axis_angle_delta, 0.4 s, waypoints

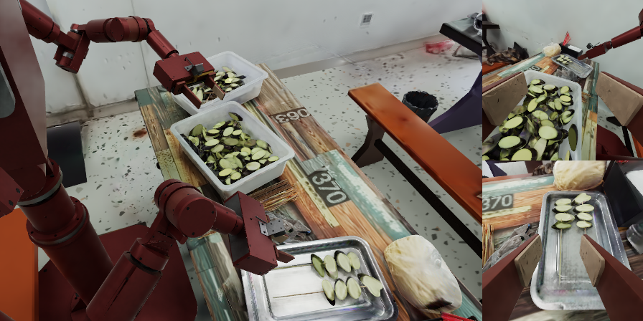R 431 -344 118, 68 -17 -72, -25 -97 0, 41. L 416 55 238, 32 -89 -34, -90 -40 19, 73. Camera 207 -660 751, 27 65 -71, 92 -39 -1

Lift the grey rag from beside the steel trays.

right position: 0.7 -0.3 -0.6; rotation: 0.30 0.73 -0.61 2.5; gripper: 4.1
left position: 0.0 0.0 0.0; gripper: 7.4
